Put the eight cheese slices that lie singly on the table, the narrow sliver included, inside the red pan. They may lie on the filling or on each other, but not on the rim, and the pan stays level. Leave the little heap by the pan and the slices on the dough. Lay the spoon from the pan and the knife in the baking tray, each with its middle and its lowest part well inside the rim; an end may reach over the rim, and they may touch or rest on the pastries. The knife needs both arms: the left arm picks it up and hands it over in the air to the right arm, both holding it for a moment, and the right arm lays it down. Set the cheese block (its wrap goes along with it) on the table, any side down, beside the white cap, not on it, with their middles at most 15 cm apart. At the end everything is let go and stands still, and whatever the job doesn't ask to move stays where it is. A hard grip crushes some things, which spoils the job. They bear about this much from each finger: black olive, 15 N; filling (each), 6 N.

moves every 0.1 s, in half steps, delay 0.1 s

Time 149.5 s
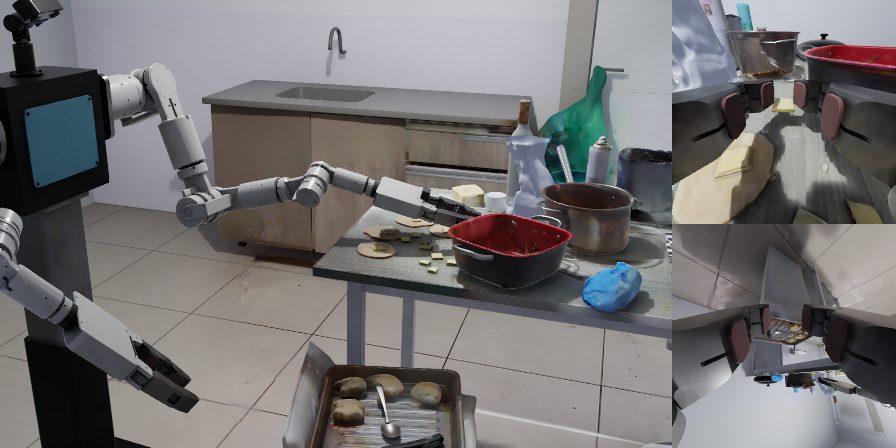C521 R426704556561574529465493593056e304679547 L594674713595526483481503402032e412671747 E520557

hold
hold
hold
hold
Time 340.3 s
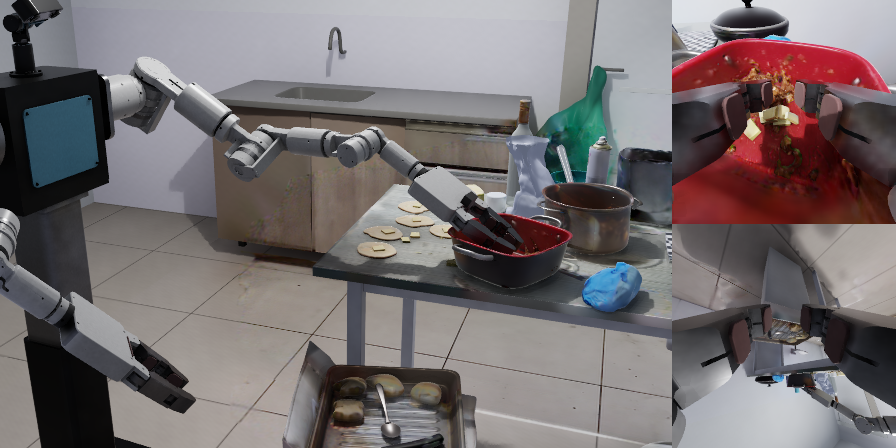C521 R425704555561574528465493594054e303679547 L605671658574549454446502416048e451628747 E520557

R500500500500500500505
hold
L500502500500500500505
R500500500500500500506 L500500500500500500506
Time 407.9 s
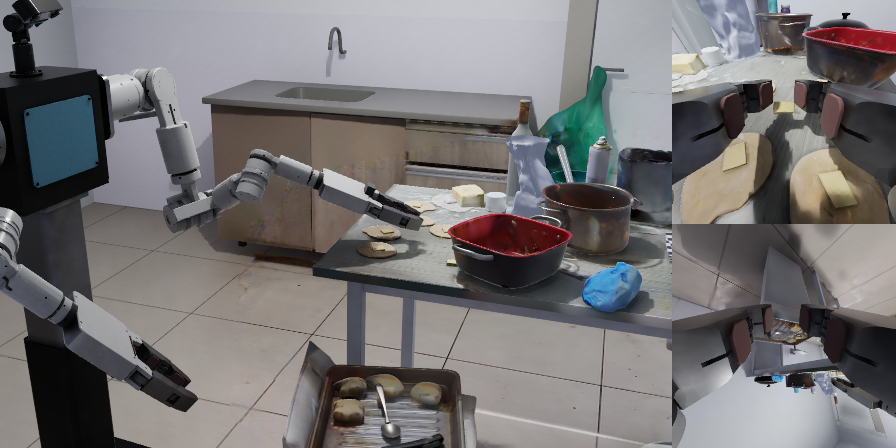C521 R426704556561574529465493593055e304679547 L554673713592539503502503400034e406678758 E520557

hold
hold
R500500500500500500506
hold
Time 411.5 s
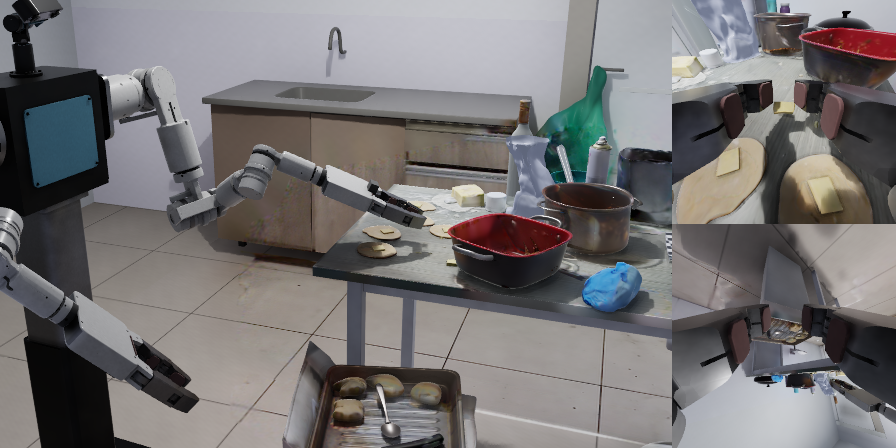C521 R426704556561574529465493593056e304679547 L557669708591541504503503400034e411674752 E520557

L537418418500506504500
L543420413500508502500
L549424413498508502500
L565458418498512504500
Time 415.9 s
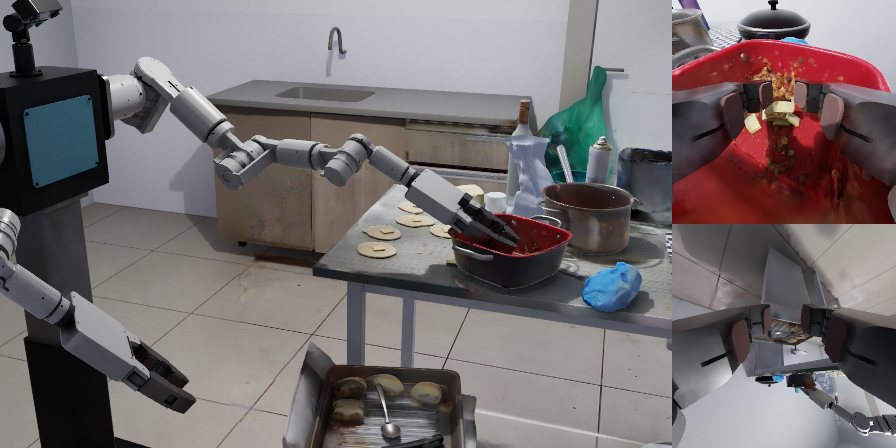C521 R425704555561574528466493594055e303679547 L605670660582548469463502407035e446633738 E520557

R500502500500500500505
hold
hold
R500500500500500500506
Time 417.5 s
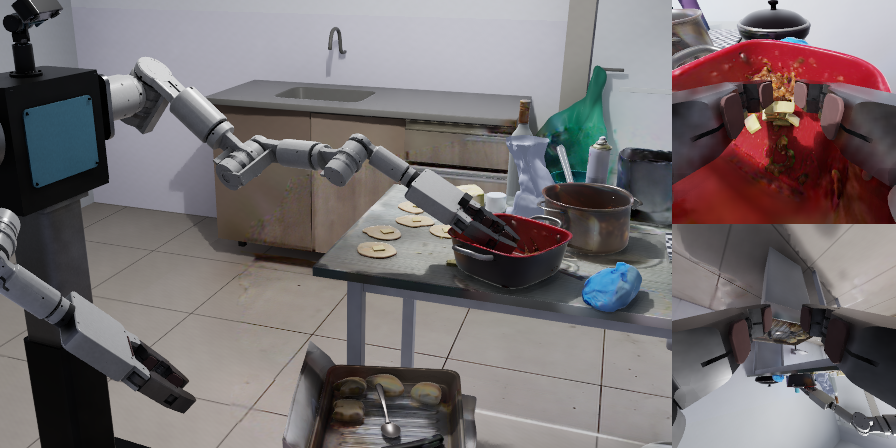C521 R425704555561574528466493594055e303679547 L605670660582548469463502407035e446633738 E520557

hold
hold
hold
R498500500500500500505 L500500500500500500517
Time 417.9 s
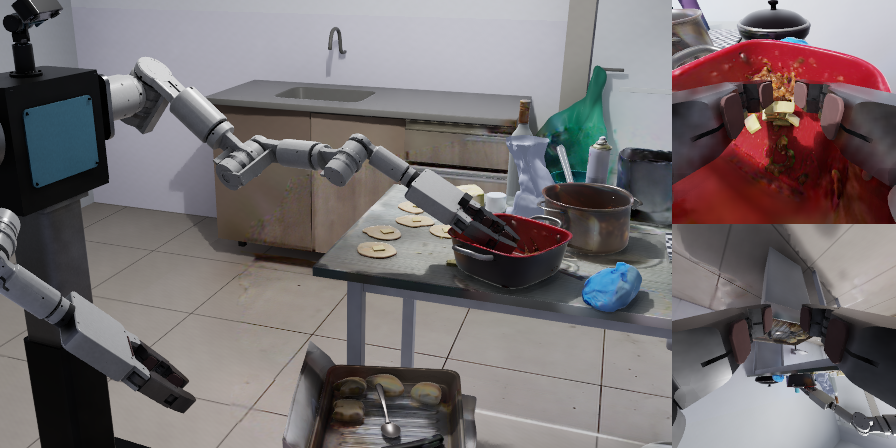C521 R425704555561574528466493594056e303679547 L605670660582548469463502407035e446633738 E520557

R500500500 L500500500500498500517
hold
R500500502500500500505 L500500500500500500507
hold
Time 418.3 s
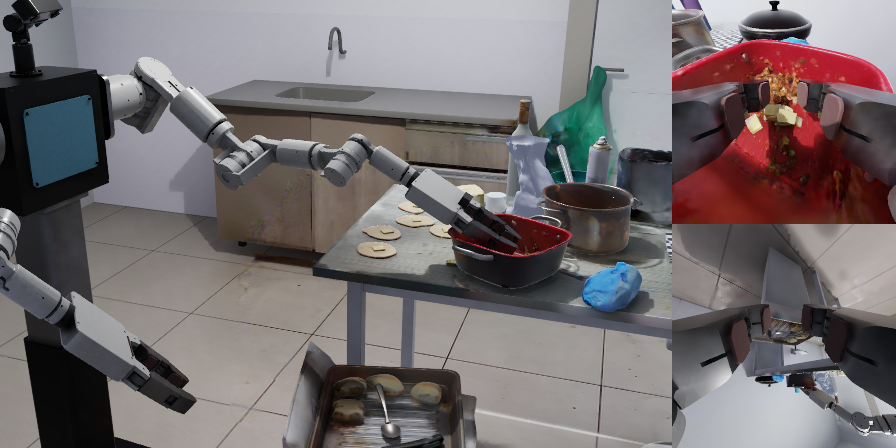C521 R425704555561574528466493594058e303679547 L606670660582548469464502407048e446633738 E520557

hold
R500500500500500500505 L500500500500500500508
hold
hold
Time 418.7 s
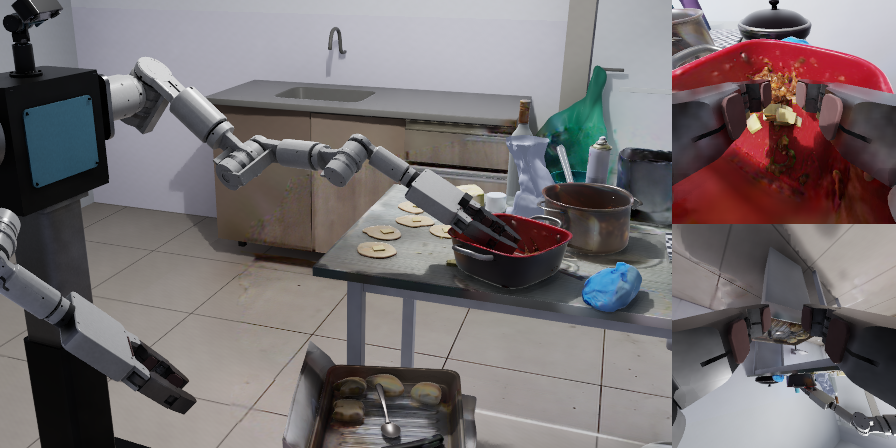C521 R425704555561574528466493594055e303679547 L605670660582548469464502407044e446633738 E520557

R500500500500500500505 L500500500500500500508
hold
hold
L500500500500500500505
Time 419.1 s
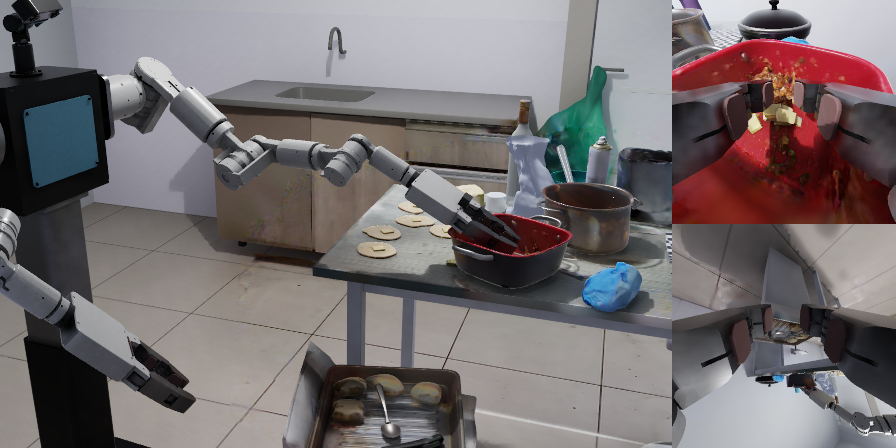C521 R425704555561574528466493594055e303679547 L605670660582548469464502407044e446633738 E520557

hold
hold
hold
L500502500500500500509
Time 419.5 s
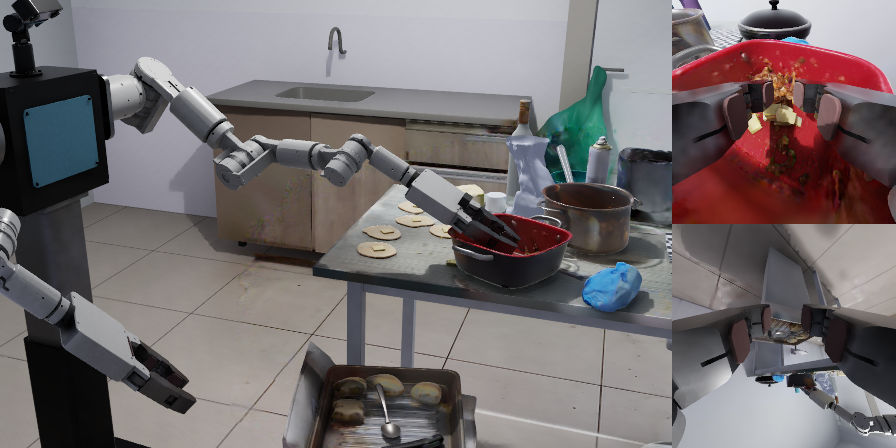C521 R425704555561574528466493594058e303679547 L605670660582548469464502407045e446633738 E520557

hold
hold
L500500500500500500507
hold
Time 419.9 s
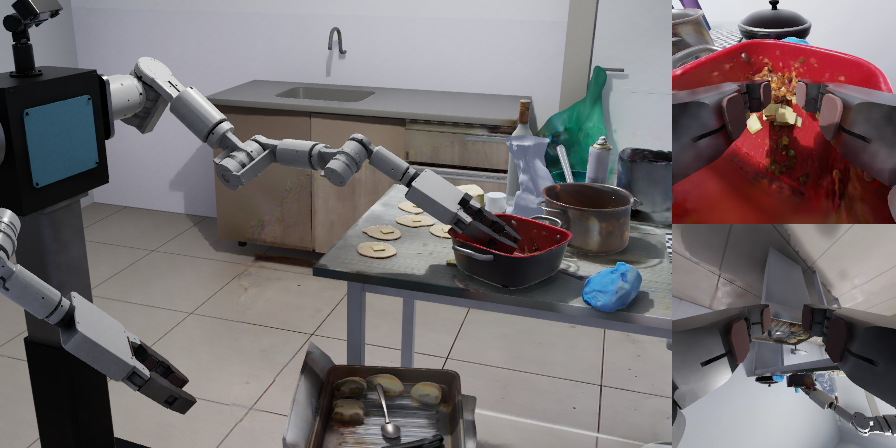C521 R425704555561574528466493594057e303679547 L605670660582548469464502407049e446633738 E520557

hold
R500502500500500500505
L500500500500500500507
hold
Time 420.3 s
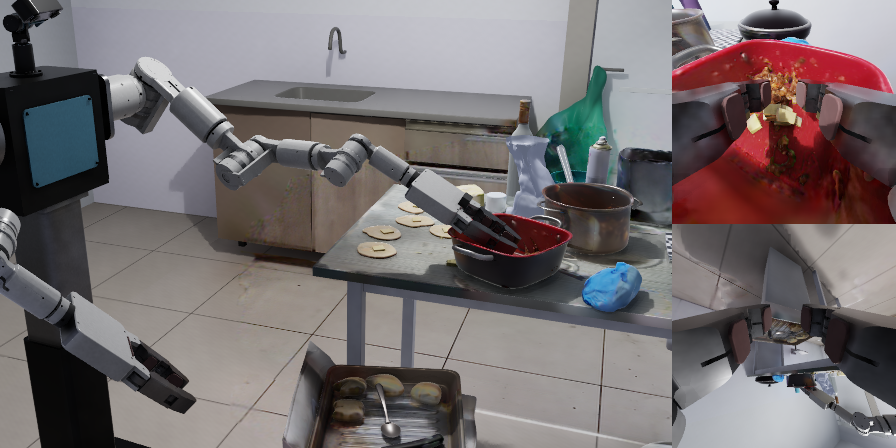C521 R425704555561574528466493594054e303679547 L605670660582548469464502407048e446633738 E520557

R500500500500500500506
L500500500500500500508
hold
R500500500500500500506
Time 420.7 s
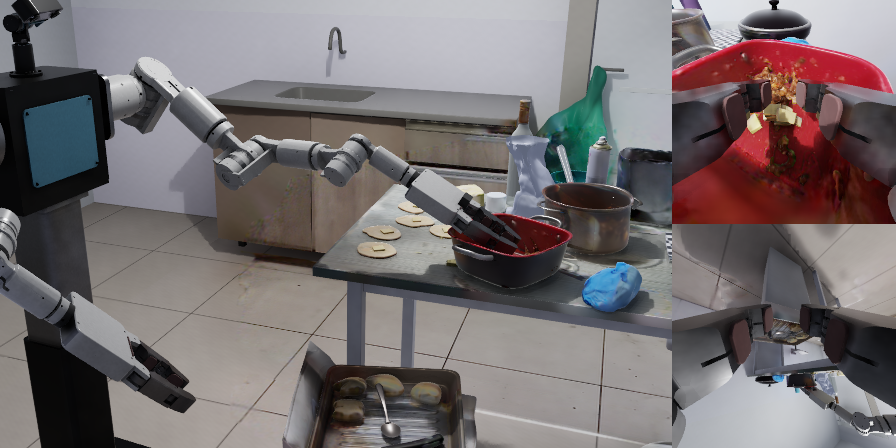C521 R425704555561574528466493594055e303679547 L605670660582548469464502407045e446633738 E520557

L500500500500500500507
hold
R500500500500500500505
hold
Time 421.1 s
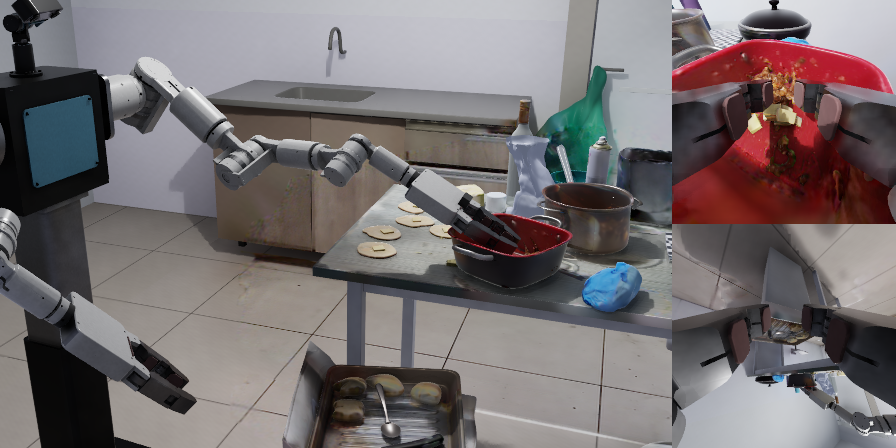C521 R425704555561574528466493594058e303679547 L605670660582548469464502407043e446633738 E520557

L500500500500500500506
R500500500500500500505
hold
L500500500500500500509
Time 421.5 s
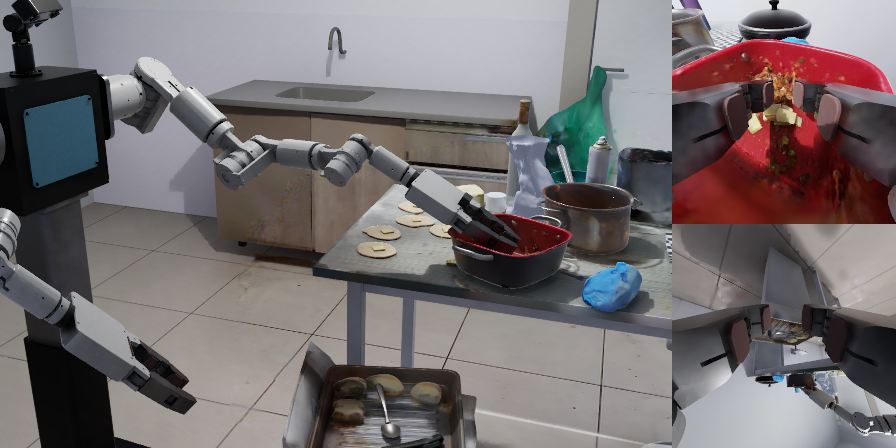C521 R425704555561574528466493594056e303679547 L605670660582548469464502407045e446633738 E520557

hold
hold
L500500500500500500506
hold
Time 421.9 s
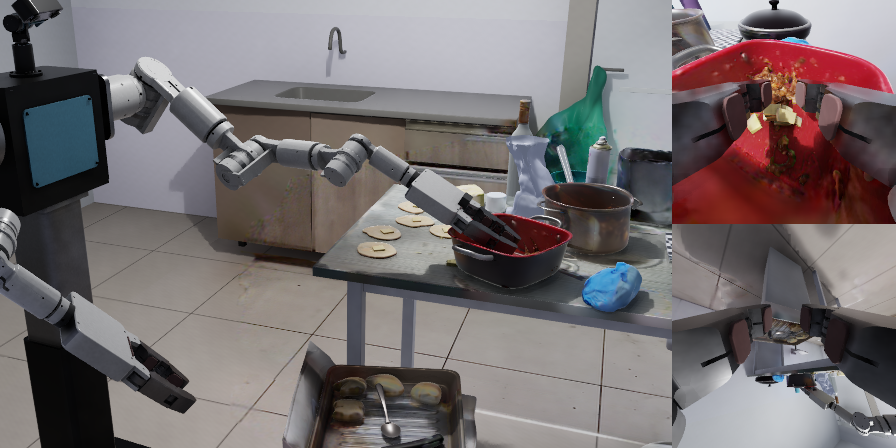C521 R425704555561574528466493594055e303679547 L605670660582548469464502407048e446633738 E520557

hold
L490492505
L480482507500500500508
L459458515
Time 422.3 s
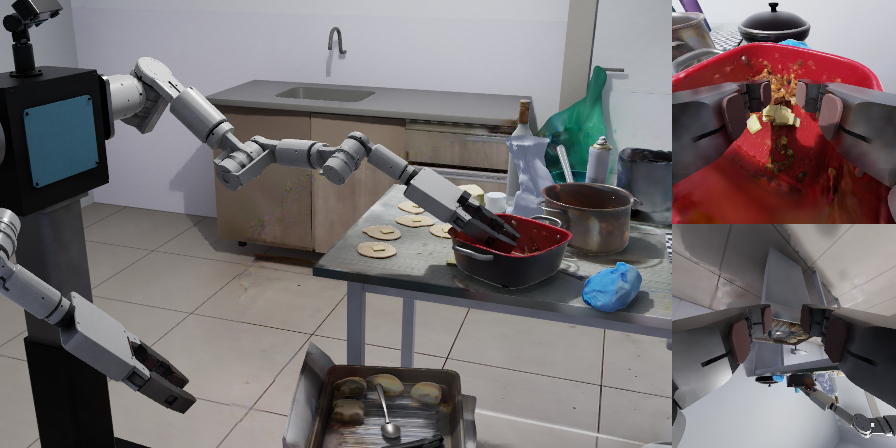C521 R425704555561574528466493594057e303679547 L604668660582548469464502407048e445634739 E520557

L441444522
L423434525500504500509
R500500500500500500505 L412438530500506500500
L404444528498510502500
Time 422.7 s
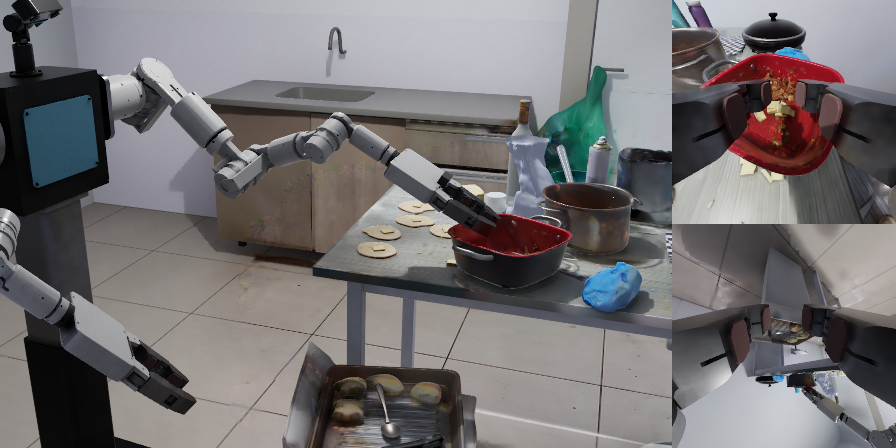C521 R425704555561574528466493594057e303679547 L590657664582548468462503407044e443642745 E520557

L395456525498516502508
R500500500500500500506 L401464523498518502500
L407476522500518504500
L437484516500512502505
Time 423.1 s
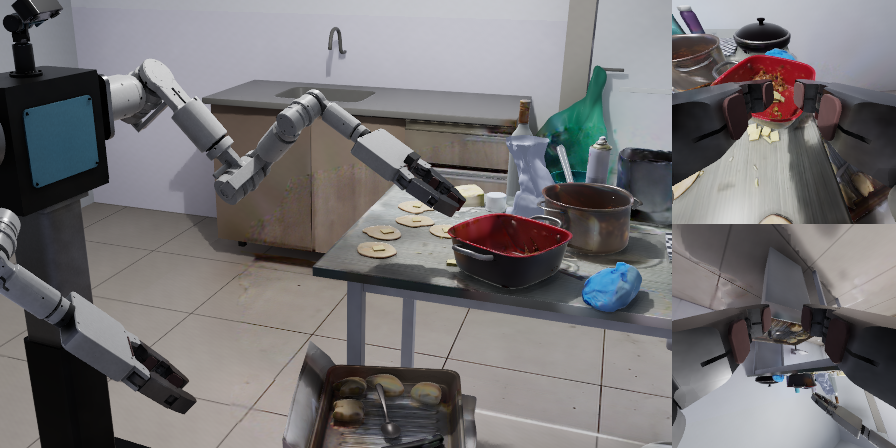C521 R425704555561574528466493594055e303679547 L569648669576550459452501412043e440649756 E520557

R500500500500500500505 L463488510500508500505
L482498503
L496498502e496506494
R500500500500500500505 L500500500500500500508e495506490
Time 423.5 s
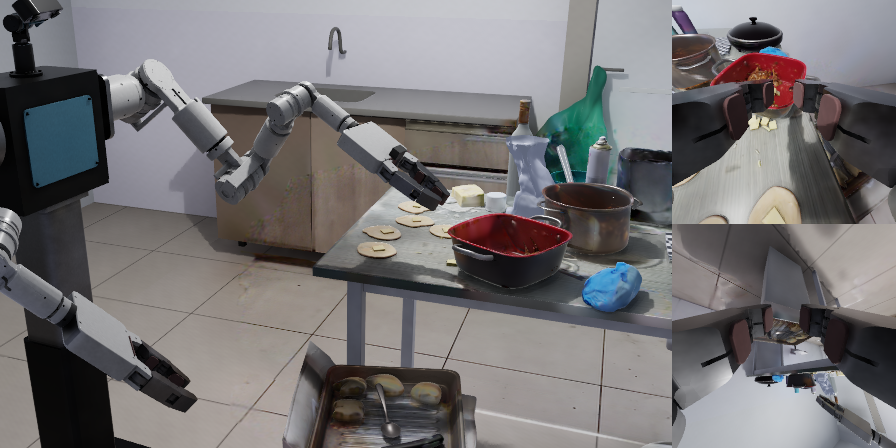C521 R426704555561574528465493593054e303679547 L562646672574550455448501415045e439650761 E520557

hold
hold
L500500500500500500508
hold
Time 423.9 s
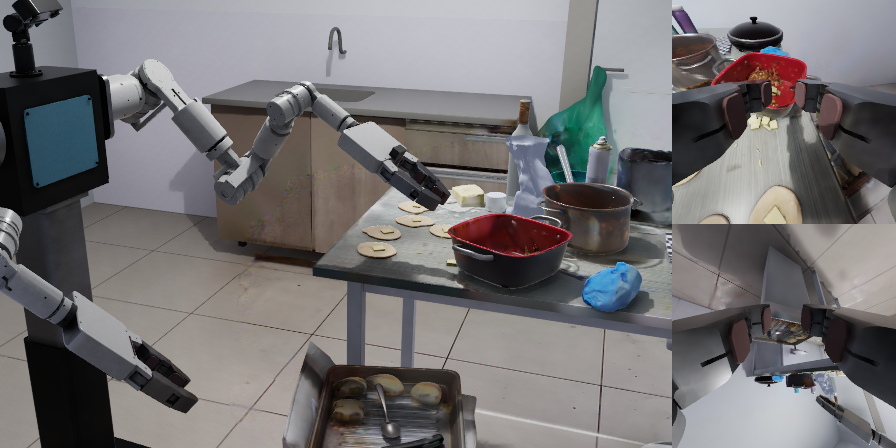C521 R426704555561574529465493593058e304679547 L562646673574550455448500415048e439650761 E520557

hold
hold
L500500500500500500505
hold
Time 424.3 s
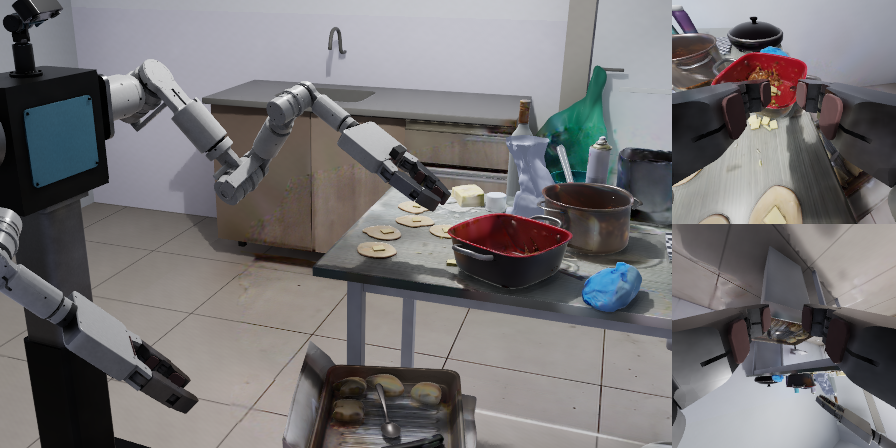C521 R426704555561574529465493593057e304679547 L562646673574550455448500415048e439650761 E520557

hold
R500502500500500500505 L500500502500500500508
hold
hold
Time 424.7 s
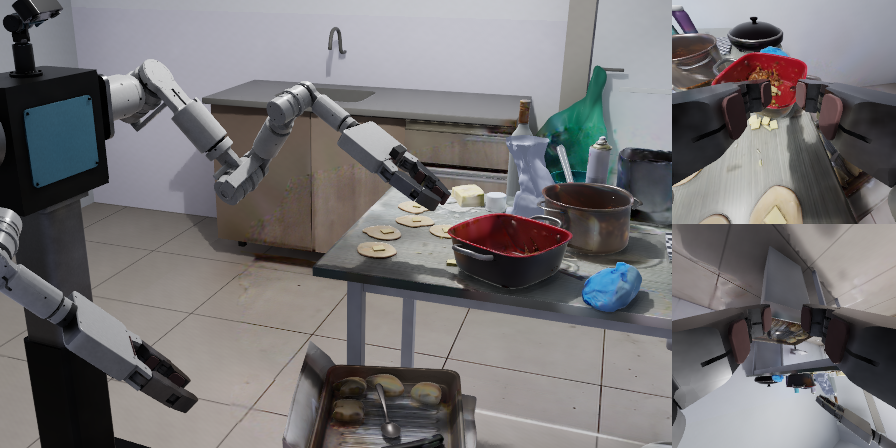C521 R426704555561574529465493593054e304679547 L562646673574550455448500415044e439650761 E520557

R500500500500500500507 L500500500500500500506
L500500500500500500505
hold
R500500500500500500506
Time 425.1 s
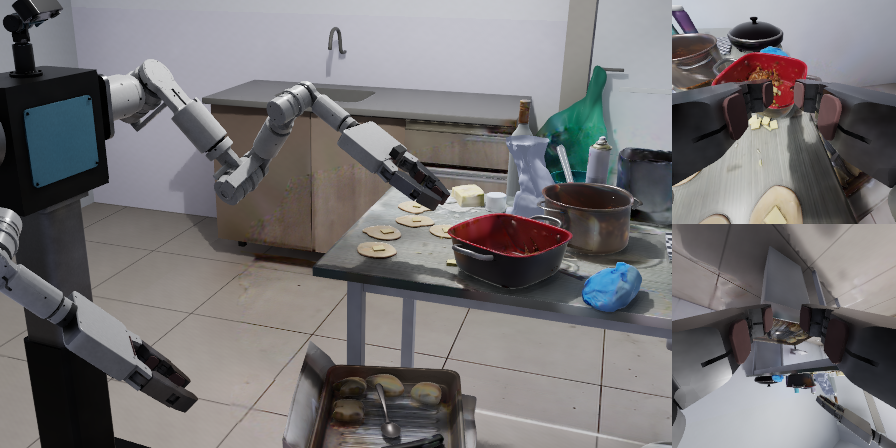C521 R426704556561574529465493593056e304679547 L562646673574550455448500415043e439650761 E520557

L500502500500500500507
hold
R500500500500500500506
L500500500500500500509
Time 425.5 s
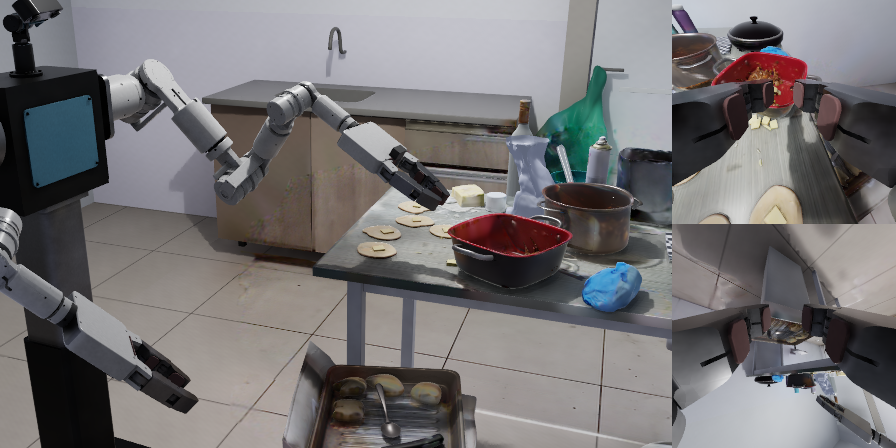C521 R426704556561574529465493593058e304679547 L562646673574550455448500415045e439650761 E520557

hold
R500500500500500500505
L500500500500500500506
hold
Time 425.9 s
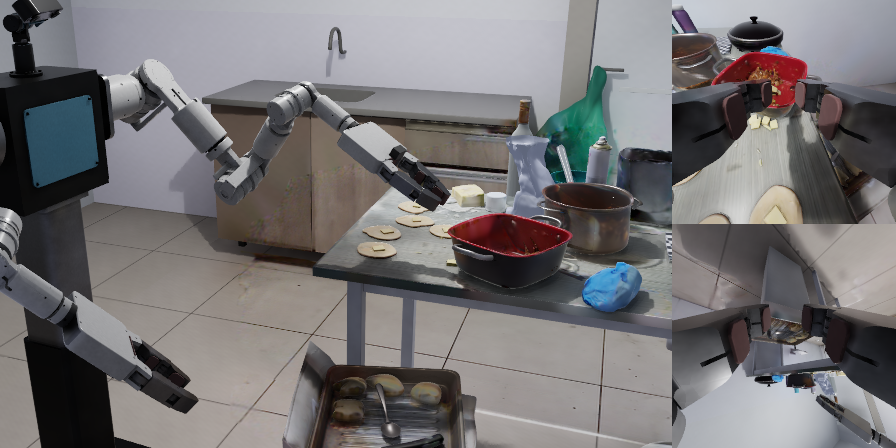C521 R426704556561574529465493593056e304679547 L562646673574550455448500415048e439650761 E520557

hold
hold
L500500500500500500507
hold
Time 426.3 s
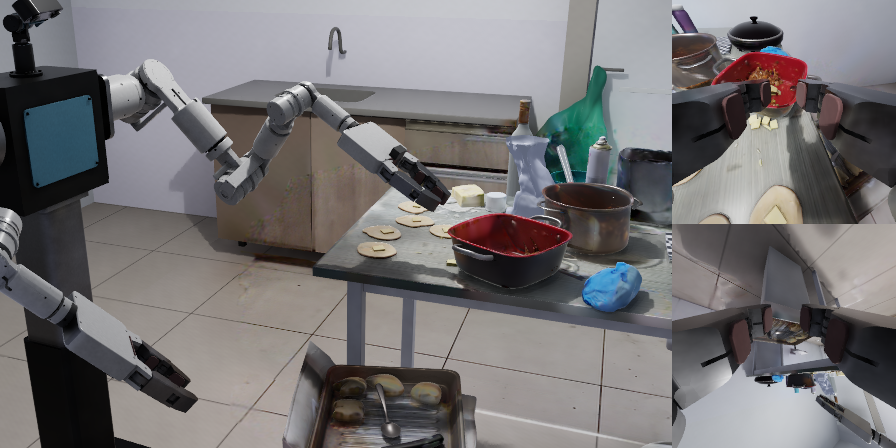C521 R426704556561574529465493593055e304679547 L562646673574550455448500415049e439650761 E520557

hold
L500500500500500500508
hold
hold
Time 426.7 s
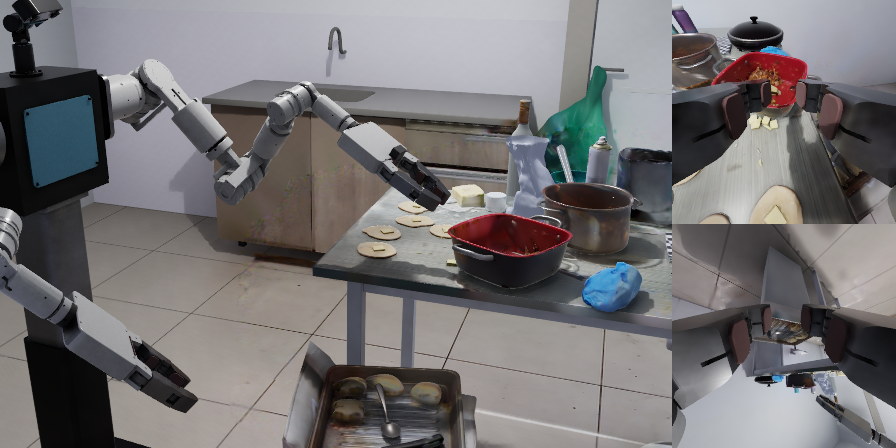C521 R426704556561574529465493593057e304679547 L562646673574550455448500415045e439650761 E520557

L500500500500500500505
L500500500500500500506
R500502500500500500505
hold
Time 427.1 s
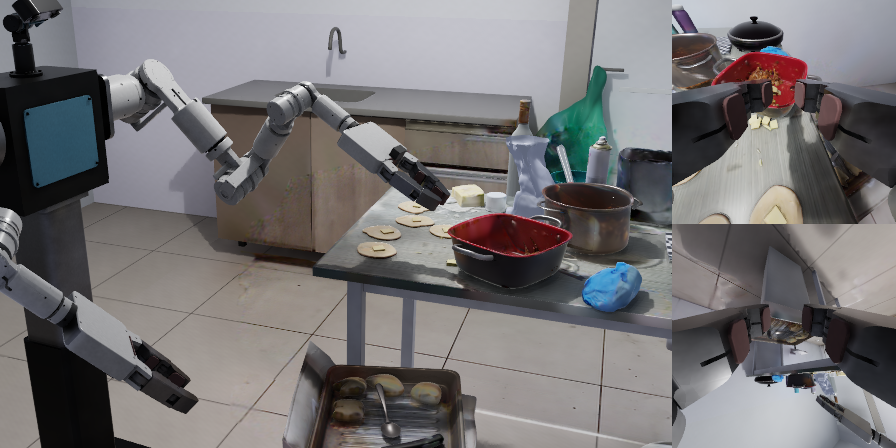C521 R426704556561574529465493593058e304679547 L562646673574550455448500415043e439650761 E520557

L500500500500500500508
R500500500500500500506
hold
L500500500500500500507
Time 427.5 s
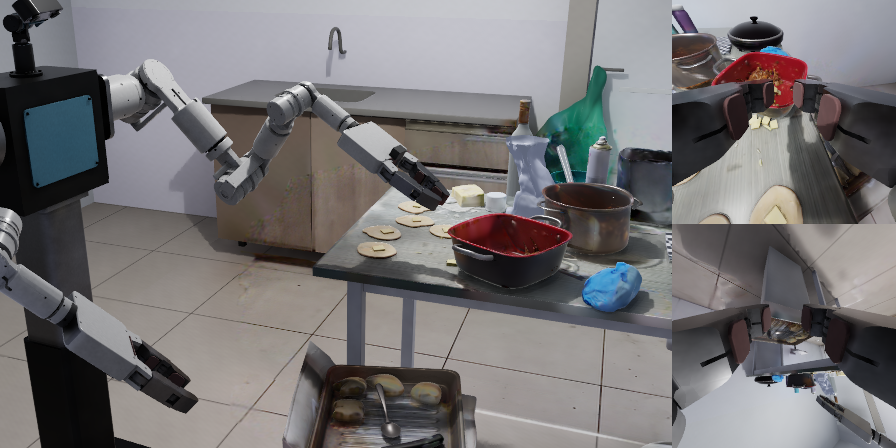C521 R426704556561574529465493593055e304679547 L562646673574550455448500415043e439650761 E520557

R500500500500500500505
hold
hold
L500500500500500500507
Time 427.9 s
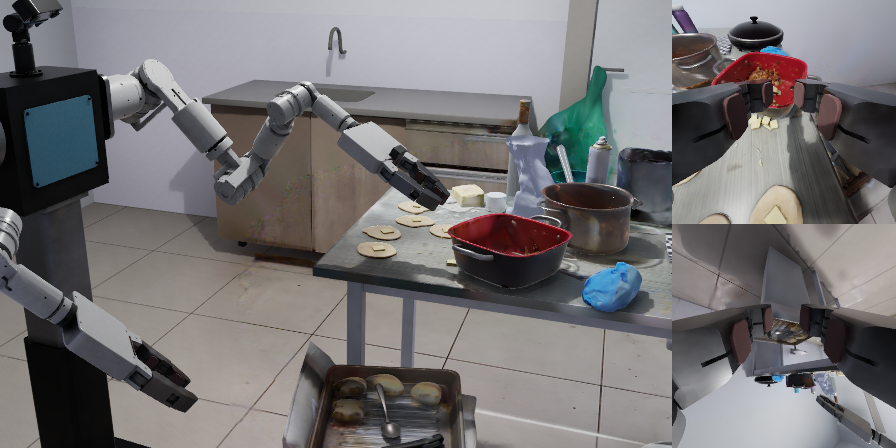C521 R426704556561574529465493593055e304679547 L562646673574550455448500415046e439650761 E520557

hold
hold
L500500500500500500509
hold
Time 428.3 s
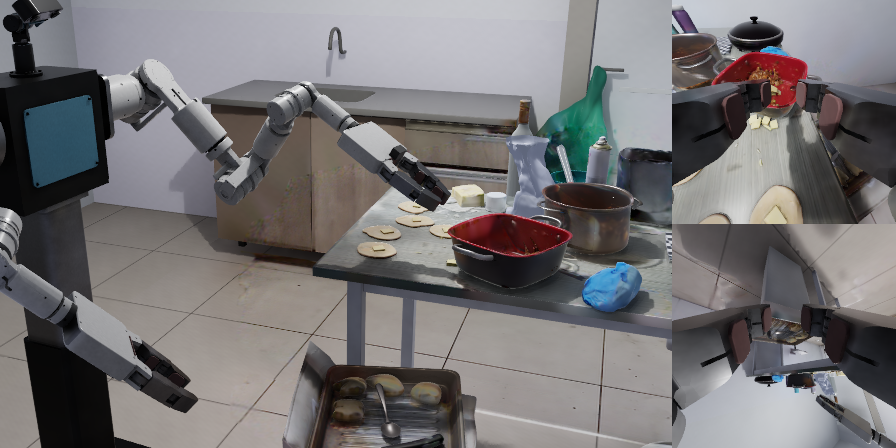C521 R426704556561574529465493593057e304679547 L562646673574550455448500415049e439650761 E520557

hold
L500502500500500500505
R500500500500500500505
hold
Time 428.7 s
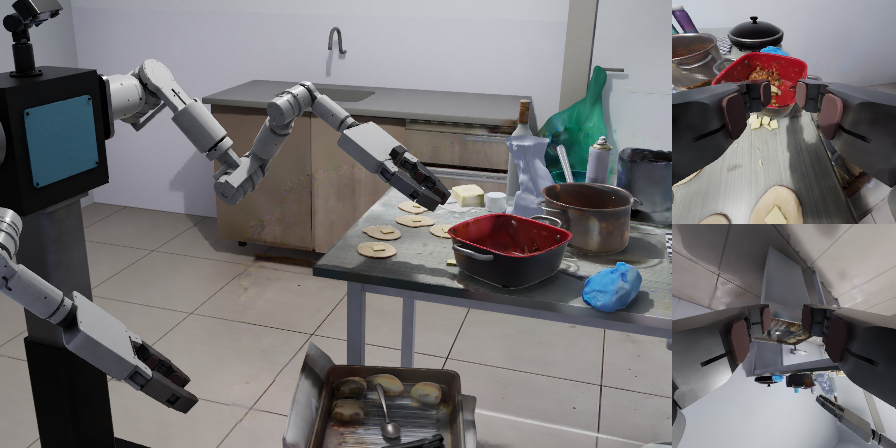C521 R426704556561574529465493593058e304679547 L562646673574550455448500415050e439650761 E520557

hold
L500500500500500500507
hold
hold
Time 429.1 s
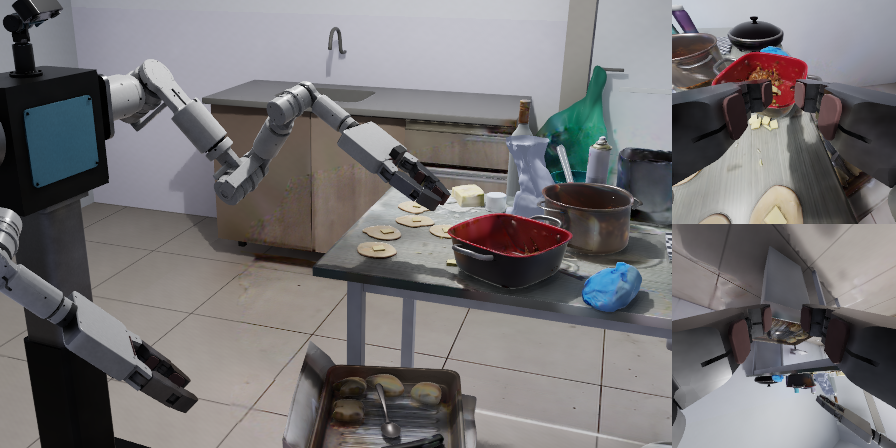C521 R426704556561574529465493593054e304679547 L562646673574550455448500415042e439650761 E520557

R500500500500500500505 L500500500500500500509
hold
hold
R500500500500500500506 L500500500500500500507
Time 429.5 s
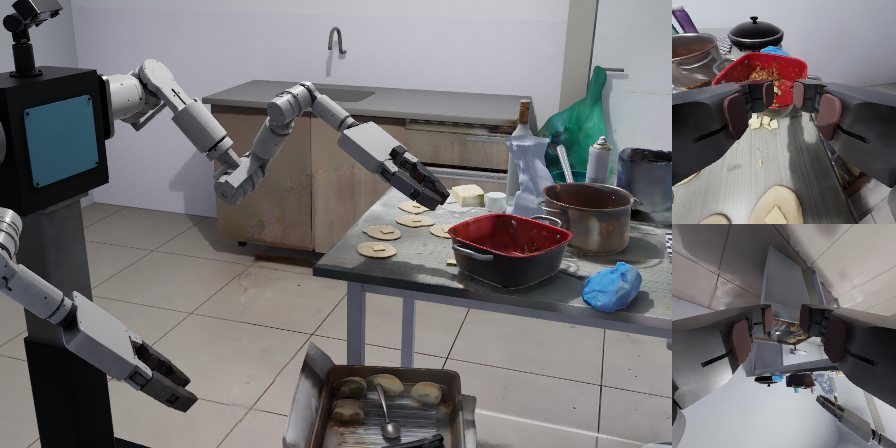C521 R426704556561574529465493593055e304679547 L562646673574550455448500415044e439650761 E520557

hold
hold
R500500500500500500506
L500500500500500500506
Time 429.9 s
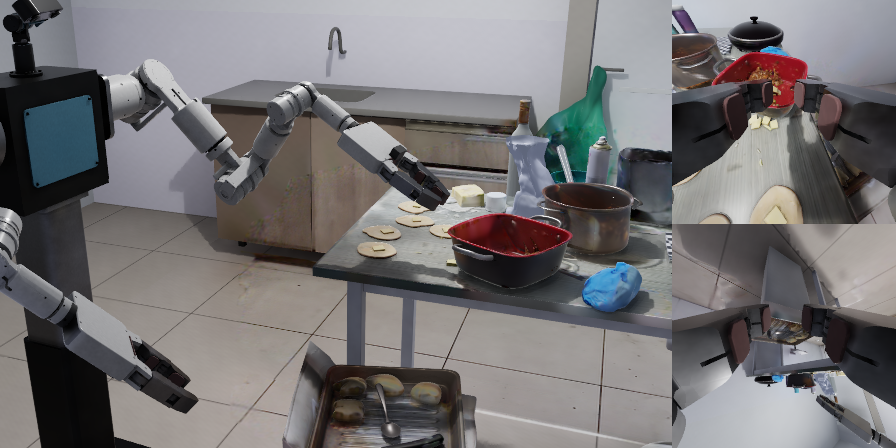C521 R426704556561574529465493593058e304679547 L562646673574550455448501415047e439650761 E520557

hold
R500502500500500500505
L500500500500500500509
hold
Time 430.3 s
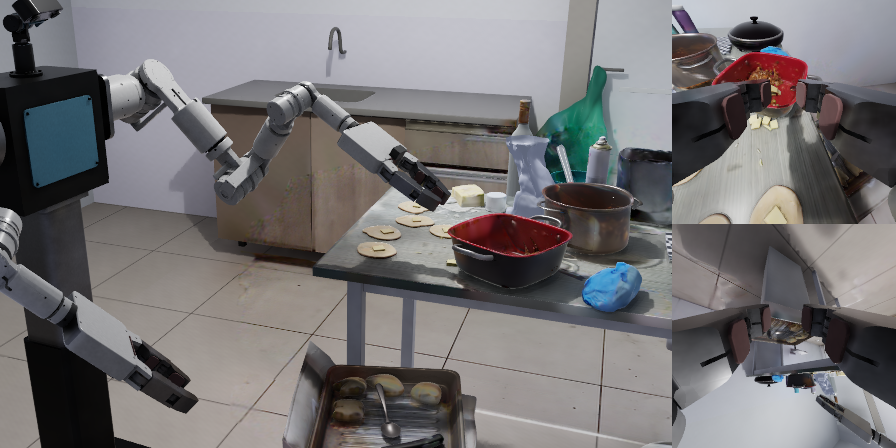C521 R426704556561574529465493593056e304679547 L562646673574550455448501415049e439650761 E520557

hold
L500500500500500500508
hold
hold
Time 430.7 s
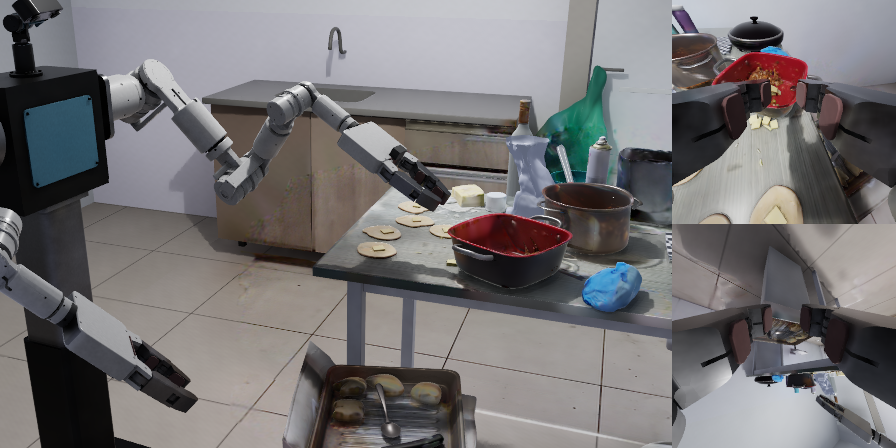C521 R426704556561574529465493593054e304679547 L562646673574550455448501415046e439650761 E520557

R500500500500500500505
L500500500500500500506
hold
R500500500500500500505
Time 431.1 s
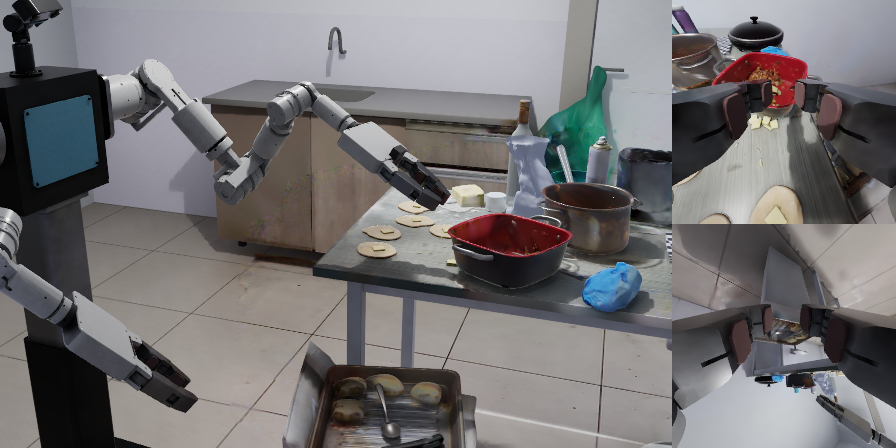C521 R426704556561574529465493593056e304679547 L562646673574550455448501415043e439650761 E520557

L500502500500500500508
hold
R500500500500500500506
L500500500500500500508
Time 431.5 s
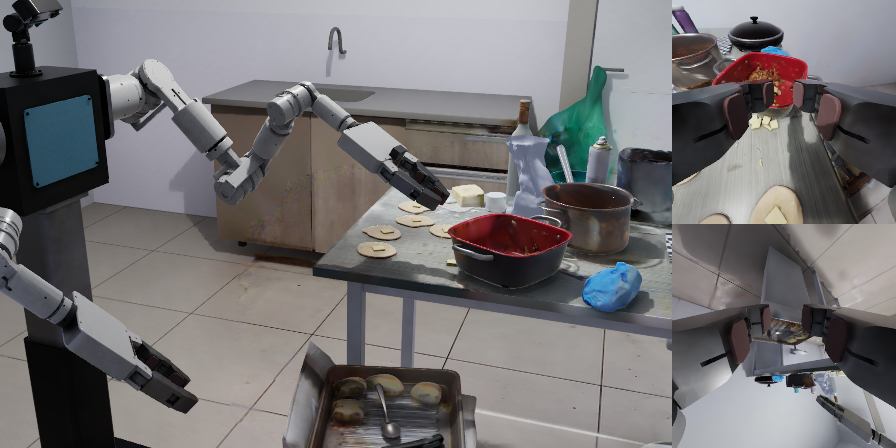C521 R426704556561574529465493593058e304679547 L562646673574550455448501415044e439650761 E520557

hold
R500500500500500500505
L500500500500500500505
hold
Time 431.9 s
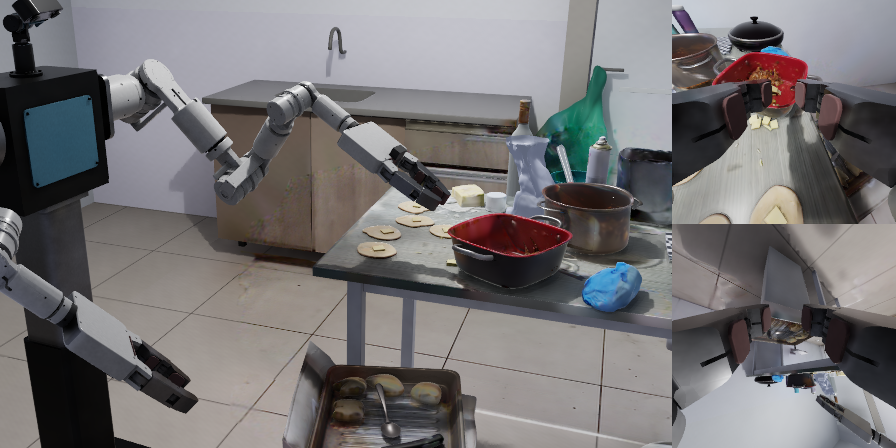C521 R426704556561574529465493593055e304679547 L562646673574550455448501415048e439650761 E520557

R500500500500500500505
hold
L500500500500500500508
hold
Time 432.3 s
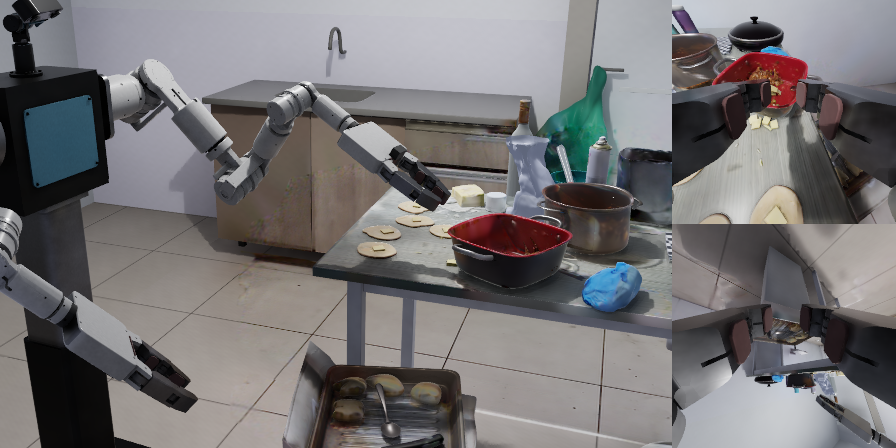C521 R426704556561574529465493593055e304679547 L562646673574550455448501415049e439650761 E520557

hold
L500500500500500500507
hold
hold
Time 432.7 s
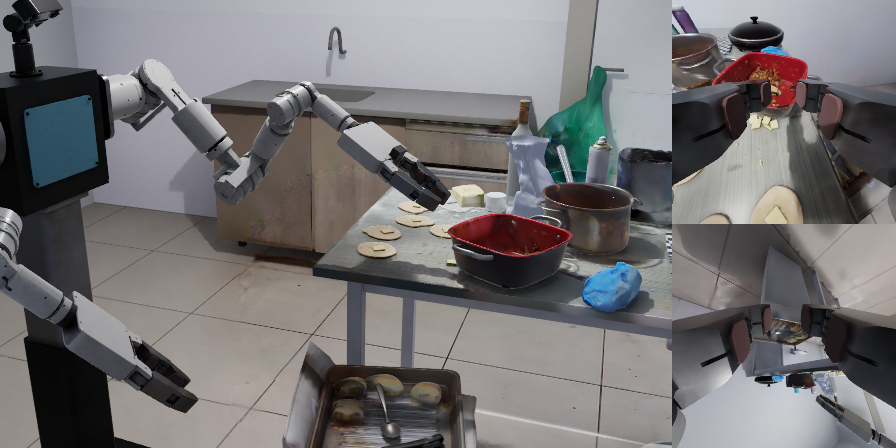C521 R426704556561574529465493593057e304679547 L562646673574550455448501415046e439650761 E520557

hold
L500500500500500500507
R500500500500500500505
hold
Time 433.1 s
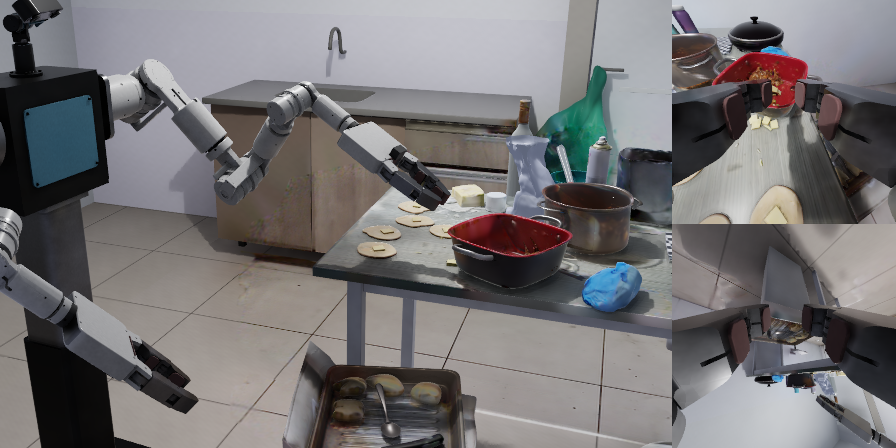C521 R426704556561574529465493593057e304679547 L562646673574550455448501415043e439650761 E520557

L500500500500500500508
R500500500500500500505
hold
L500500500500500500507
